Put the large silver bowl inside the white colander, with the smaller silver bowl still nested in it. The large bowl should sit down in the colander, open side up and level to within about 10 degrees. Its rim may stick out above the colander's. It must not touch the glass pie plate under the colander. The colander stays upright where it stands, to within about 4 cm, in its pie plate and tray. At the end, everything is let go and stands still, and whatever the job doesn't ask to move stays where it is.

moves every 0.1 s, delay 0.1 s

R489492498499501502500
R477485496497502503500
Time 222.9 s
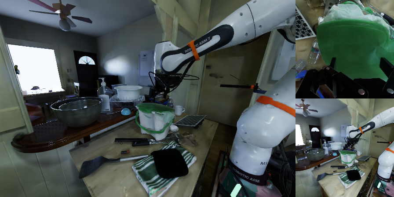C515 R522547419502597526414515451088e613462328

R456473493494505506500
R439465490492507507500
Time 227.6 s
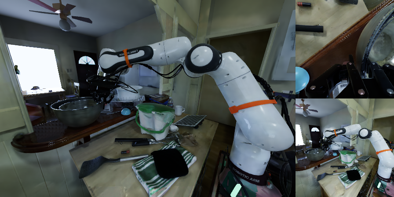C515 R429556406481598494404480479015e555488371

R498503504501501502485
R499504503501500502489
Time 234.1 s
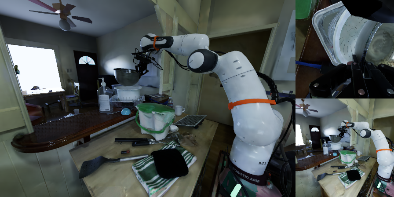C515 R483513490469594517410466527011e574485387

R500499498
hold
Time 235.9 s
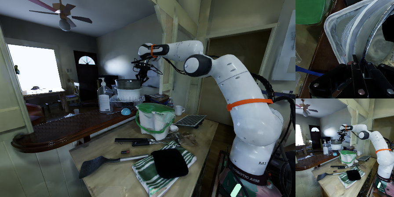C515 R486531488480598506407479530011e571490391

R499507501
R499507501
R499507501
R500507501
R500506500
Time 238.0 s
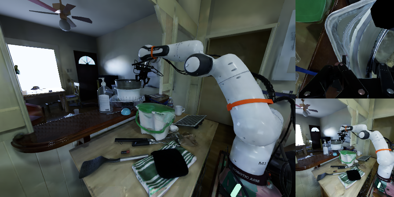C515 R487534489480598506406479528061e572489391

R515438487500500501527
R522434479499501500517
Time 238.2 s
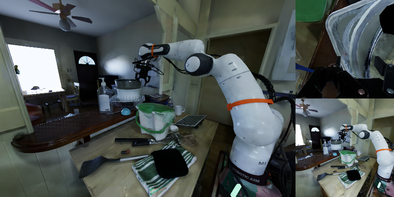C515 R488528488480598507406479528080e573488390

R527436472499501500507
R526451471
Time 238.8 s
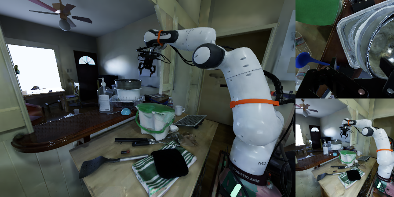C515 R498511480480598507406479528088e578479383

R501496492
R500495495
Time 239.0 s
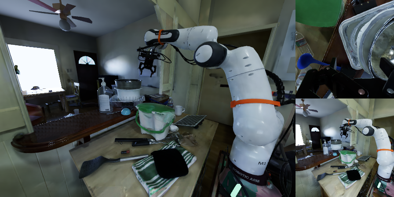C515 R498511479481598507406480528088e579479382

R499493496
R499492497
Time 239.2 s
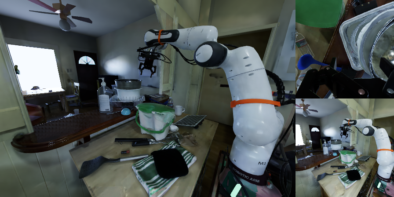C515 R498511479481598506406480528088e579478382

R500493497
R500496498
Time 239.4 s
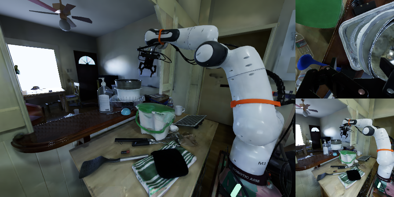C515 R498510479480598506406479528088e579478382

hold
hold
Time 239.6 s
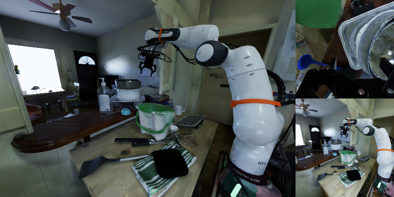C515 R498509478479598507407478528088e580478382

hold
hold
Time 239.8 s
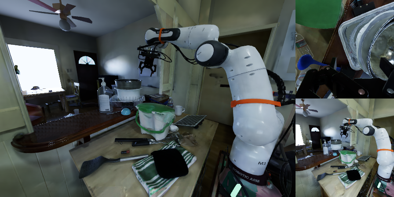C515 R498510478480598506406479528088e580478382

hold
hold
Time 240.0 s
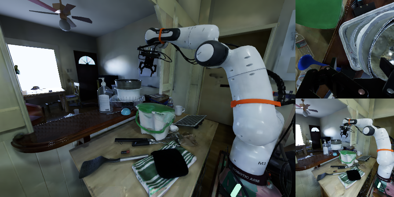C515 R498510478480598506406479528088e580478382

hold
R499500501
R499500502
R499500502
R499500502
R498500501
R498500501
R498499501
hold
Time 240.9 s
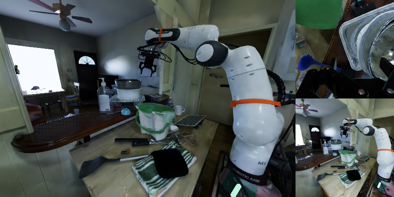C515 R498510478480598506406479529088e579478382

hold
hold
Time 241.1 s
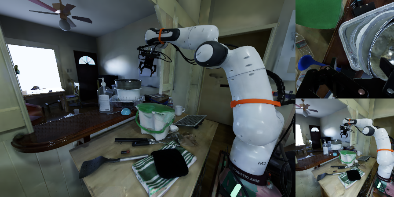C515 R498510478480598506407479529088e579478382

hold
hold
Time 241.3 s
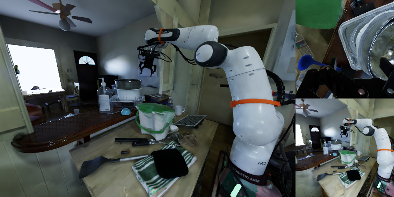C515 R498510478480598506407479529088e579478382

done
